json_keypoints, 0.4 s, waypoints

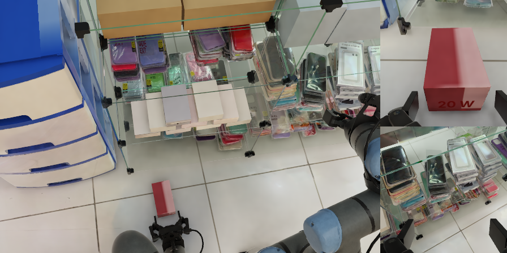R 317 -504 663, 60 -29 -75, -44 -90 0, 88. L 248 -9 37, 85 5 -52, 6 -100 0, 87. Camera -3 -5 1527, 38 -10 -92, -16 -99 4
{"right": {"points": [244.9, -468.6, 752.7, 340.3, -455.4, 663.2, 292.9, -552.0, 663.1]}, "left": {"points": [145.8, -15.2, 99.0, 251.8, -62.3, 37.1, 245.0, 44.9, 37.1]}}

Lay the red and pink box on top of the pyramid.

{"right": {"points": [245.0, -468.7, 752.9, 340.5, -455.4, 663.5, 293.0, -552.0, 663.2]}, "left": {"points": [172.7, -14.3, 99.3, 278.8, -56.4, 37.4, 271.8, 42.6, 37.5]}}
